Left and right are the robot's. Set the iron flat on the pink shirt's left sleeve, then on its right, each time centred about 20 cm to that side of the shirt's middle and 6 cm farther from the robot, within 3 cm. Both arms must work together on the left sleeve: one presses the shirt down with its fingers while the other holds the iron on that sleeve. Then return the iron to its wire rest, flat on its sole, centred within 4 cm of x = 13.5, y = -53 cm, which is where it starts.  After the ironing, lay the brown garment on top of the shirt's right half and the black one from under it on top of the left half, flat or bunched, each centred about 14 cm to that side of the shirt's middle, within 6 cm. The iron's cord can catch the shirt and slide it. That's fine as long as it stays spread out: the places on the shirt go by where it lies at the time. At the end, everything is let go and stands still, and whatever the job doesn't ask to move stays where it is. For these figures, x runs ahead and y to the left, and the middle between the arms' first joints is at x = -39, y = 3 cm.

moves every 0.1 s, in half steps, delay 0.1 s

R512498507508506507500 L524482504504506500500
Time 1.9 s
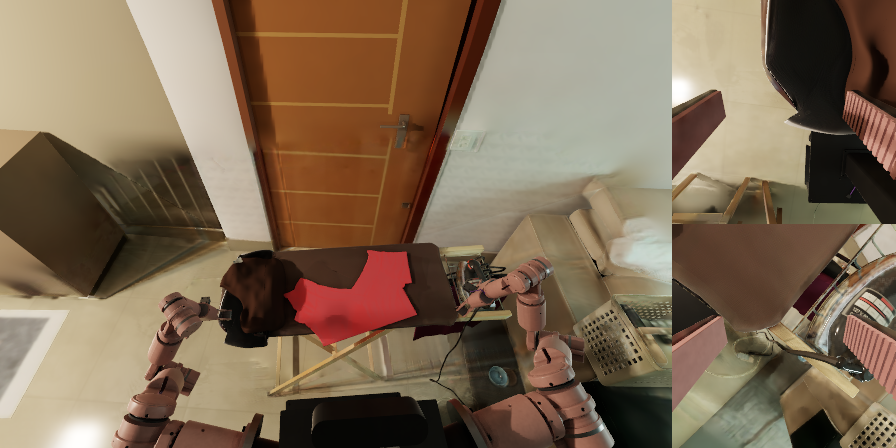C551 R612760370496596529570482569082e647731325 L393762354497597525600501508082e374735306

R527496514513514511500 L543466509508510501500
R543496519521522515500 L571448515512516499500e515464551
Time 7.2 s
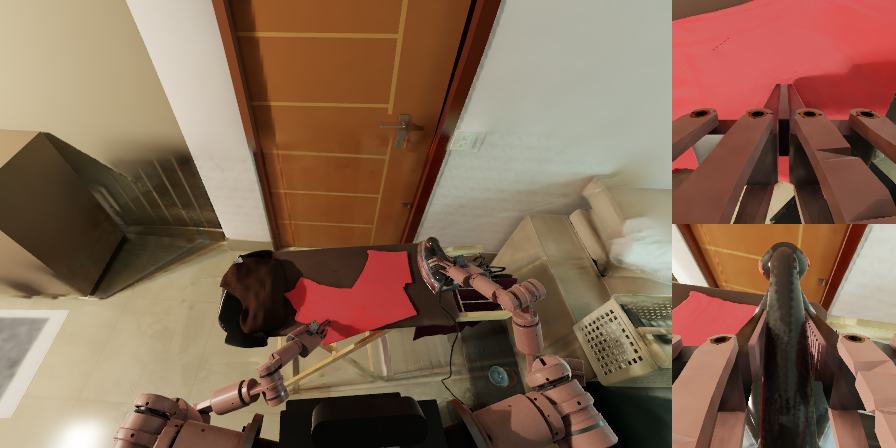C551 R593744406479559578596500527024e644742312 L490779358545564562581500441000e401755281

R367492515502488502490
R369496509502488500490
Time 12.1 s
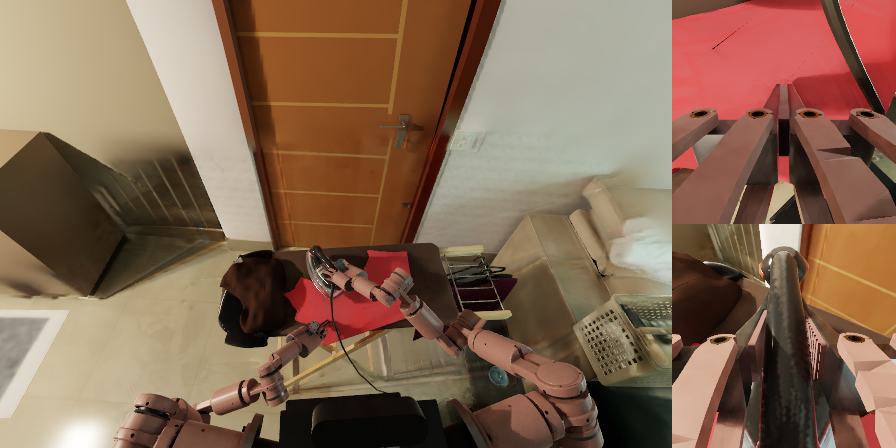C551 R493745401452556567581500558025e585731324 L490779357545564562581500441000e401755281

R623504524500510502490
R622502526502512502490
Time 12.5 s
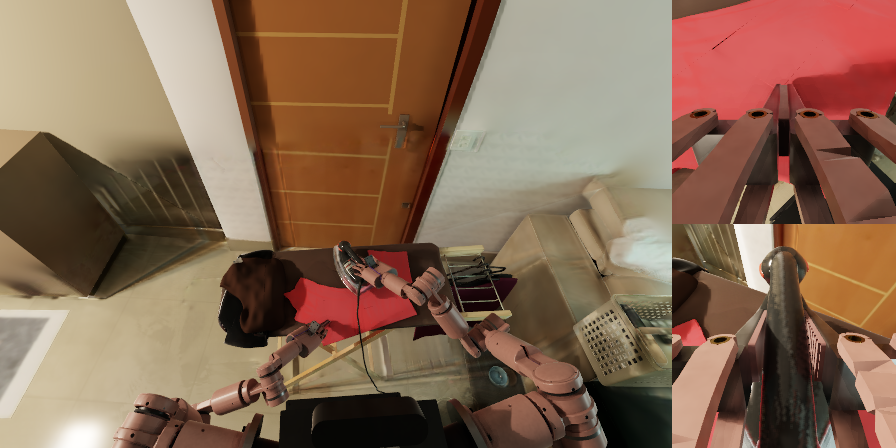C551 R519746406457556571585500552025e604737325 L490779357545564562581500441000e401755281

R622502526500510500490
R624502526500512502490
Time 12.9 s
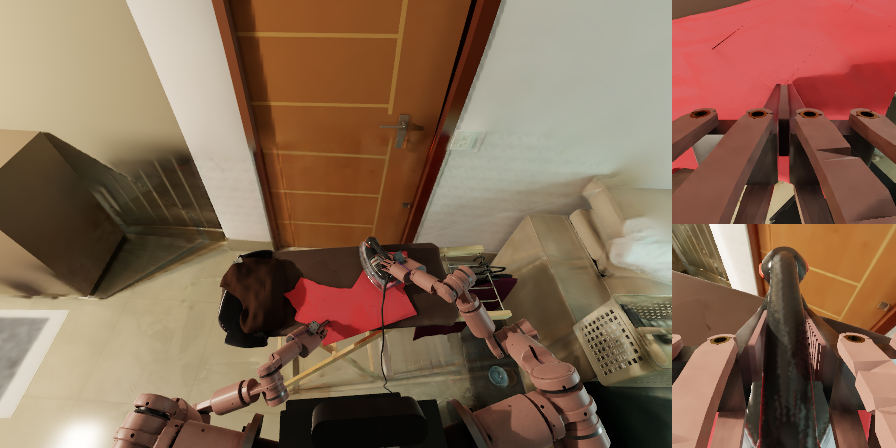C551 R545747411461556573589500546025e623738325 L490779357545564562581500441000e401755281

R599512521500510500490
R573518517500508500490e546508473
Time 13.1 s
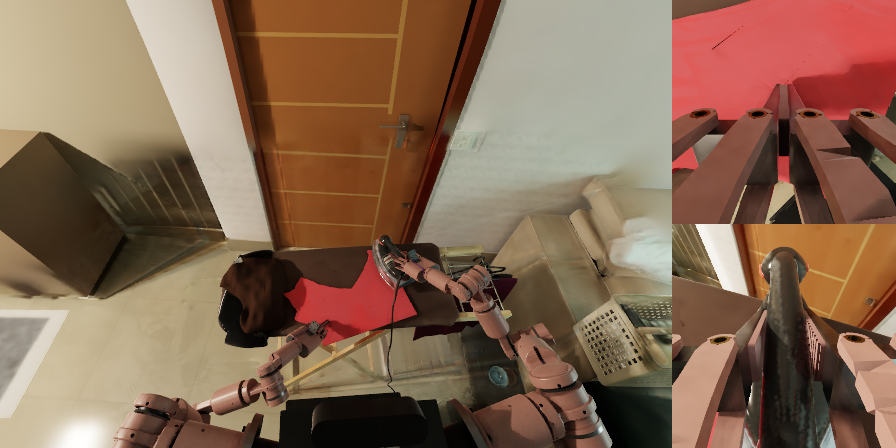C551 R557747413465556575590500543025e632738323 L490779357545564562581500441000e401755281

R544530507e524514470
R518538503
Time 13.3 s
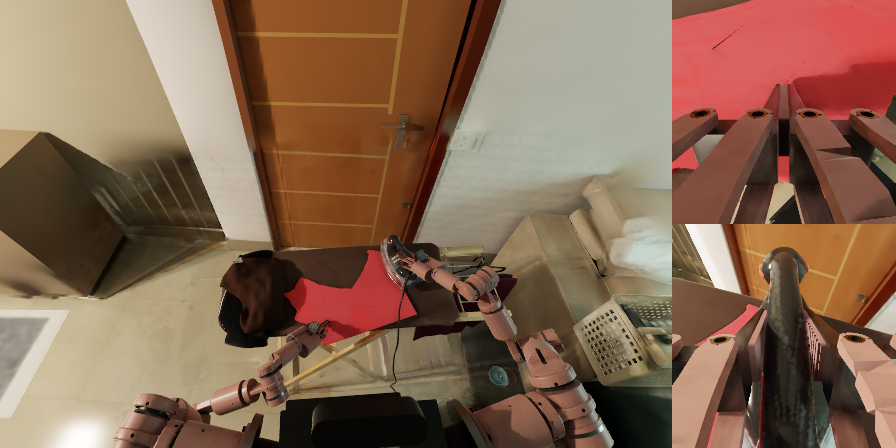C551 R563750414466556576591500541025e636739320 L490779357545564562581500441000e401755281

R506542500
R502540500
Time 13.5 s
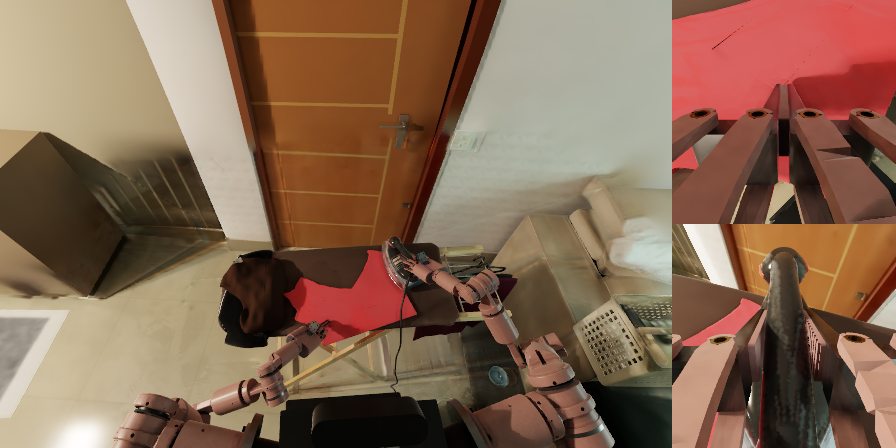C551 R565754415466556576591500541025e637740317 L490779357545564562581500441000e401755281

R500524500
R502508500
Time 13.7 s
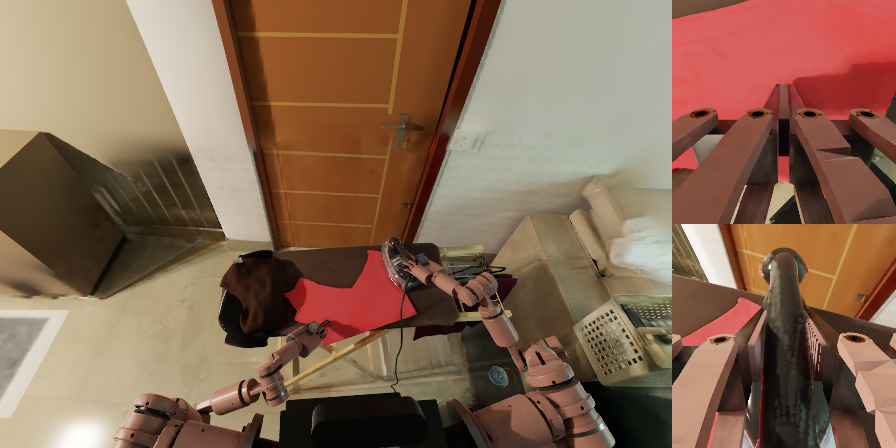C551 R565755415466554577592500540025e638741316 L490779357545564562581500441000e401755281

R500500500
hold
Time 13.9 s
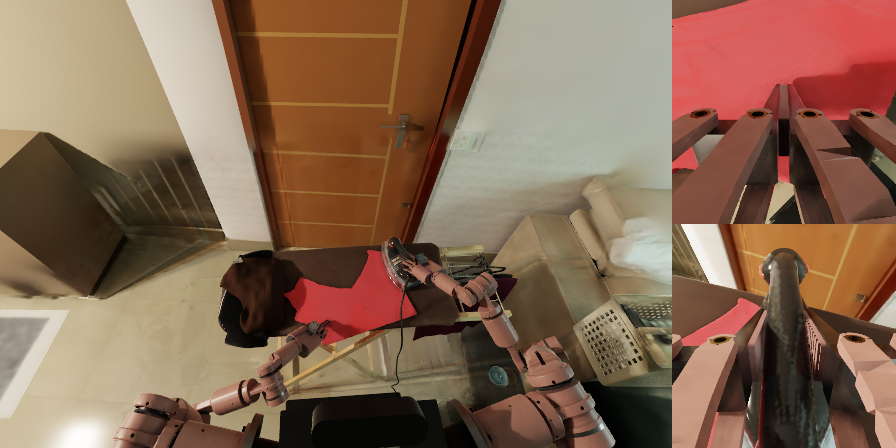C551 R565756416466554577592500540025e637741315 L490779357545564562581500441000e401755281

hold
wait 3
R503488492
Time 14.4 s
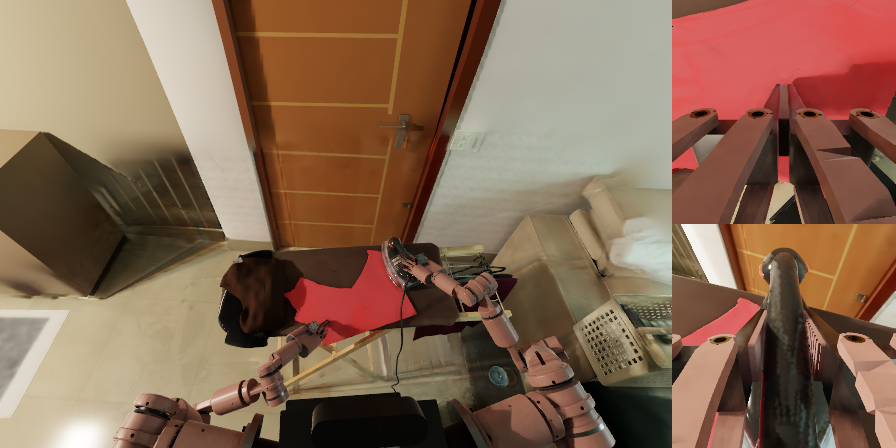C551 R565756416466554577592500540025e637741315 L490779357545564562581500441000e401755281

R507476484
R514486473 Le523508463
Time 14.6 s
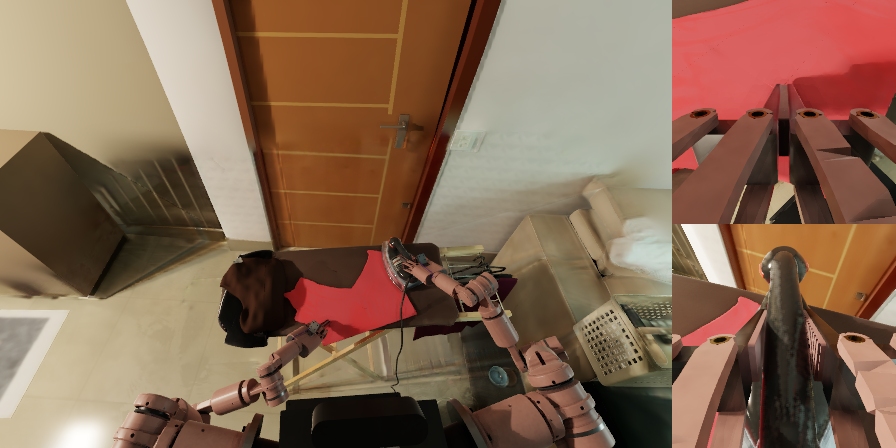C551 R565755414466555576592500540025e638741315 L490779357545564562581500441000e401756280

R517498463500498502490 Le529510452
R512512473
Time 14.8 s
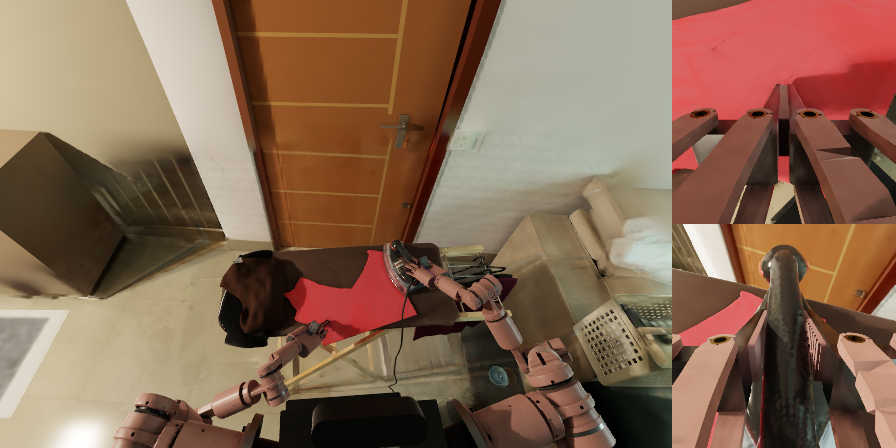C551 R567755410466556576591500541025e640741314 L490779358545564562581500441000e403756277

R509524487
R502514494 Le511502481
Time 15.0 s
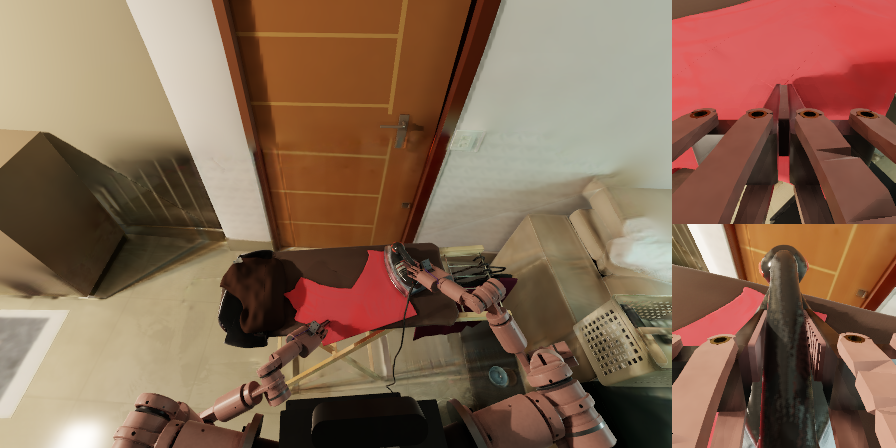C551 R567755408465555576591501542025e643741312 L490779357545564562581500441000e405757275

R502504498 Le511502481
hold
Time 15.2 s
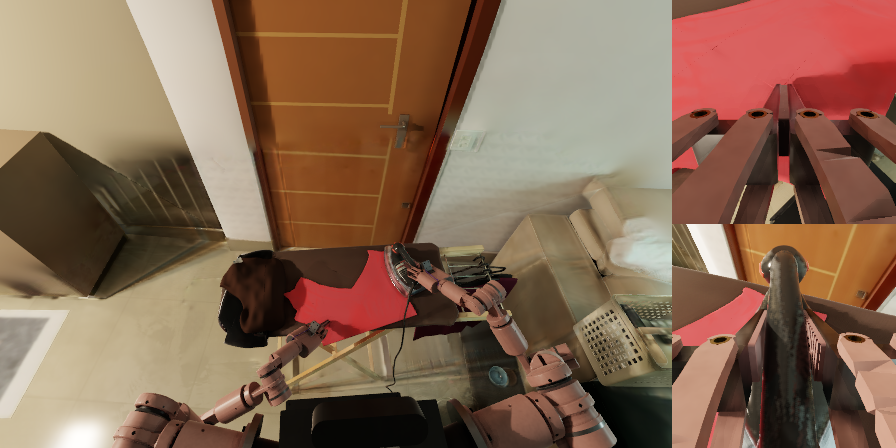C551 R568756408465554576591501541025e643742311 L490779357545564562581500441000e406757273

hold
hold
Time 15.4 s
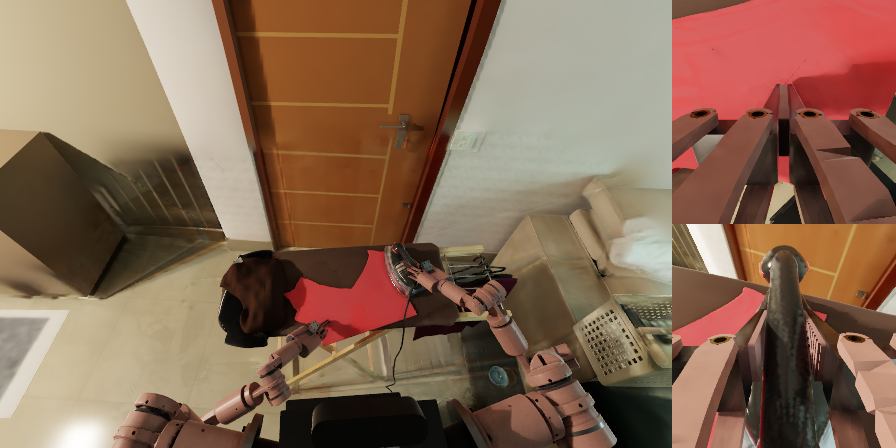C551 R568756408465554576591501541025e643742311 L490779357545564562581500441000e406757273

hold
R502472498
R504442494
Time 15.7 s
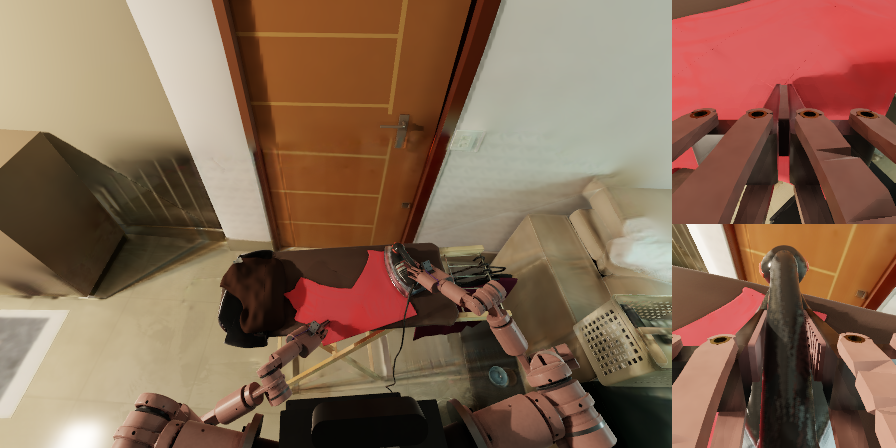C551 R568755408465555576591501541025e643741311 L490779357545564562581500441000e406757273

R535438492500504500490 L496470502e525500488
R560432496502508502490 L494440502e542498495
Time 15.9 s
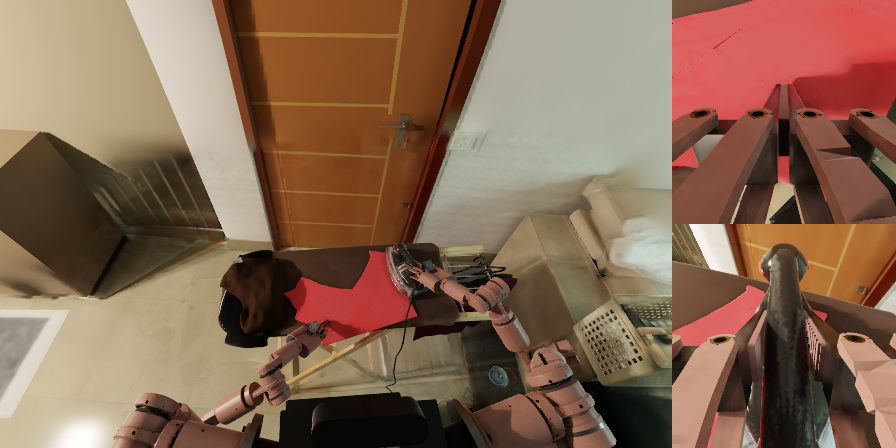C551 R570751406466557575591501541025e645739314 L490778357545565562581500441000e408757273

R596462497502512500490 L490408505
R621486496502514500490 L481384511
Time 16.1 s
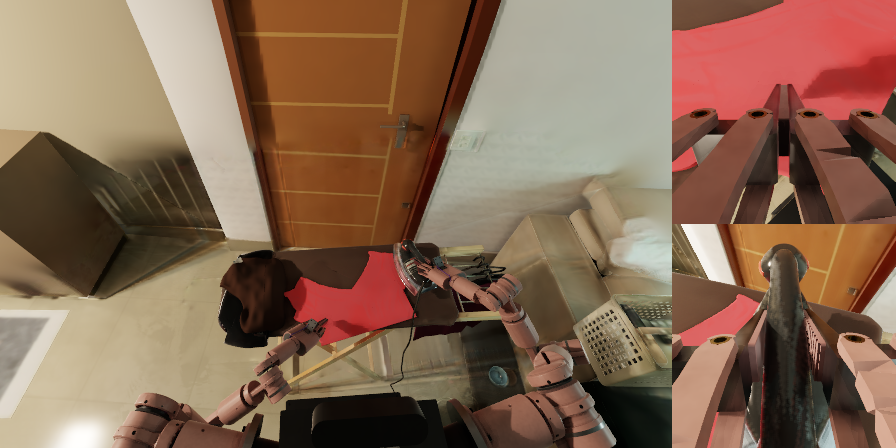C551 R578745405468556576593502538025e651736315 L487772357544566561581500442000e412756273

R631498495500516498490 L462384525494488502524
R629500493498516498490e566484436 L439396536483476507524e609440602
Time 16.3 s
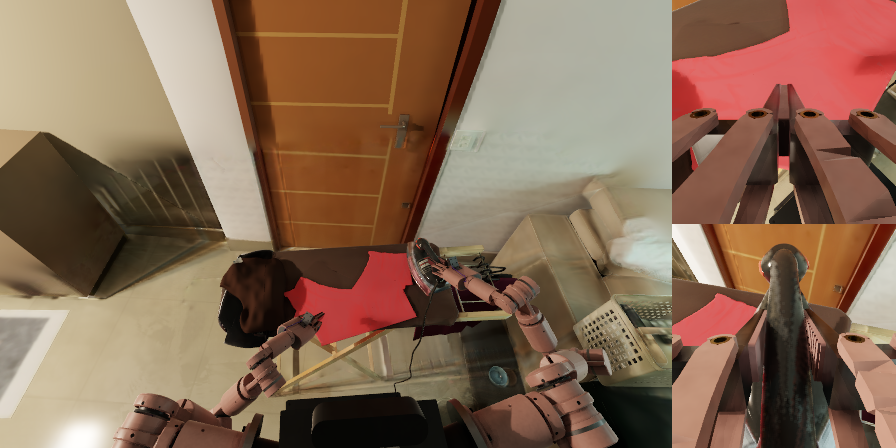C551 R591744404472556578594502533025e660733310 L484760359542567561582500443003e419754281

R633496493500516498490e553492427 L427404545479470509540e598416619
R627500491500516500490 L419414549477466510535
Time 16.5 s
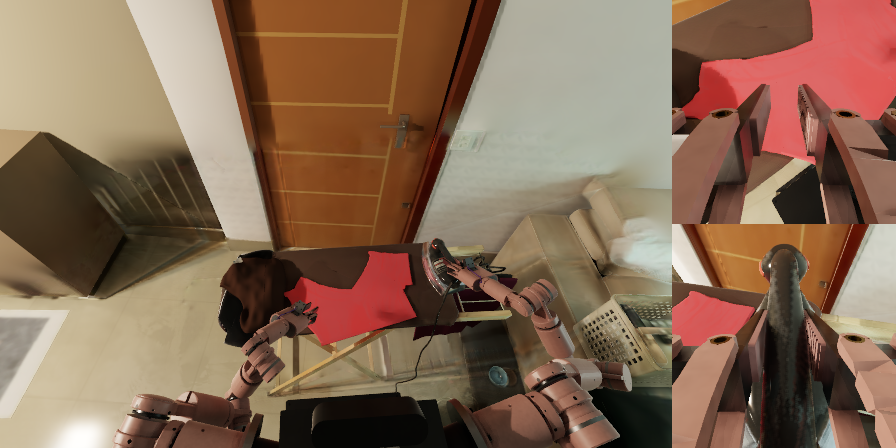C551 R605744404477557579596501527025e667731303 L476750362533574559588499452026e430746293

R629502489498516500490 L403430542477466510540
R633500491498516500490 L395438539477466508534e505410599
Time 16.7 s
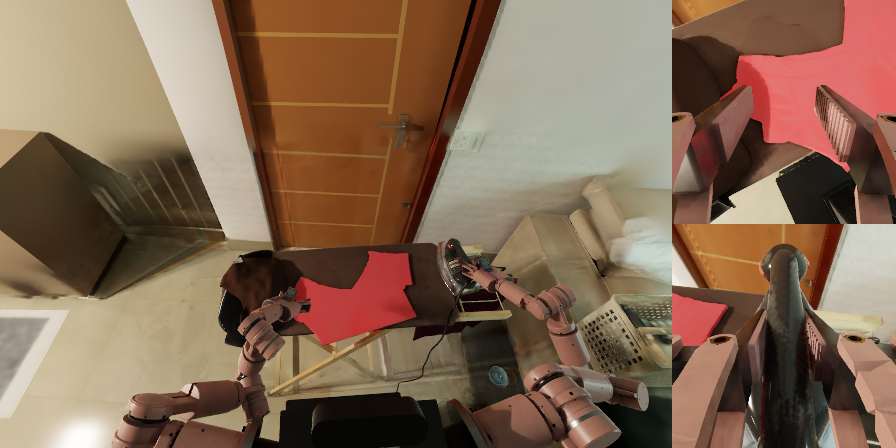C551 R619744403482557580598501522025e671730295 L466743367522581555593499464054e437736305

R605518495500514502490 L390456531484466505521e472434580
R586538496500512502490e488524439 L380464526488466501508
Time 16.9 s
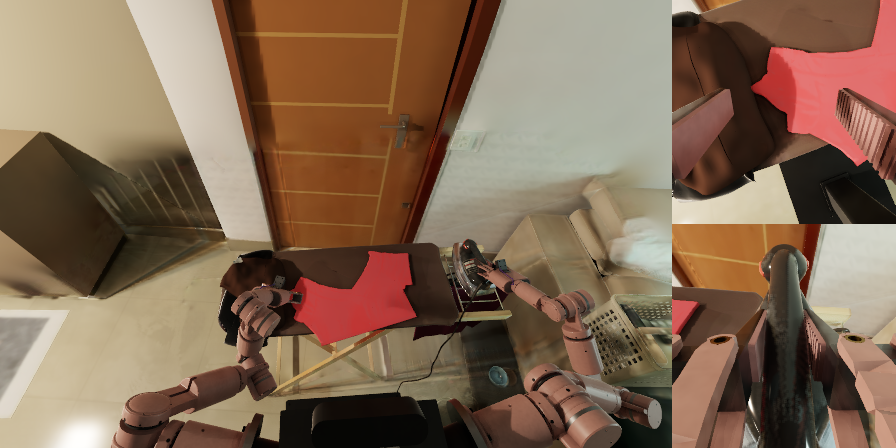C551 R633744402486557581599500517025e673731288 L455738370513586550597499476077e437728314

R544562495500506502490 L381478516488468501500
R512576499 L379486512490468501500
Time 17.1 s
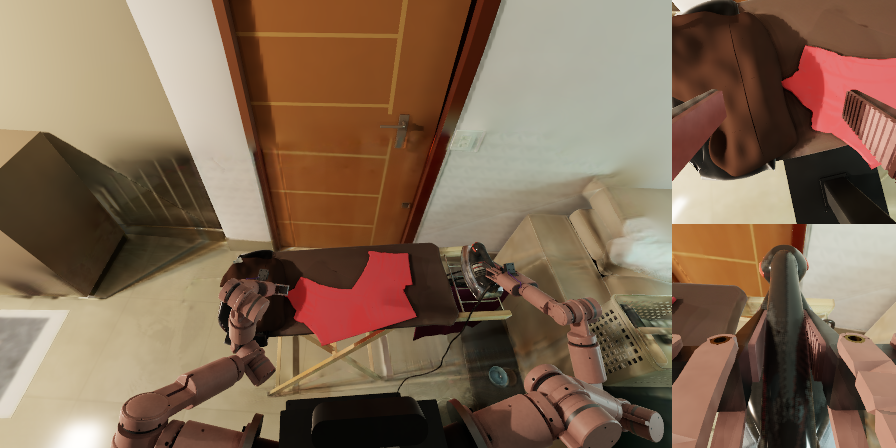C551 R640750402489557582599500513025e671733281 L441735372506588547599499489081e434723319

R500582498 L403492505490474499500
R502576498 L428494503492480499500
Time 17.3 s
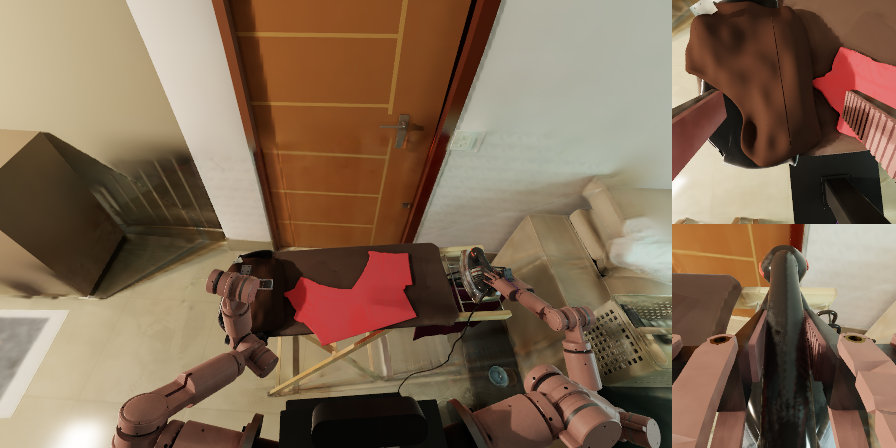C551 R641758401489557582599501513025e669736276 L429734373501590544600500500081e434720321

R500562500 L462496503496488500500
R500546500 L492498501
